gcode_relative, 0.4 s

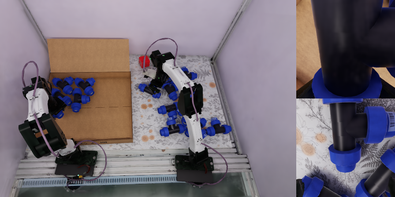R 408 -100 108, 1 1 -100, 88 -47 0, 92. L 195 421 113, 4 3 -100, 84 -54 1, 55. Camera -182 3 989, 50 -5 -87, 3 -100 7

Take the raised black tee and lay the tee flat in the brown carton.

T1 G91 G1 X0.6 Y0.6 Z0.0 A-0.1 B0.2 C0.1 S92.9
T2 G91 G1 X-0.4 Y0.0 Z0.0 A-0.1 B0.0 C-0.1 S40.1
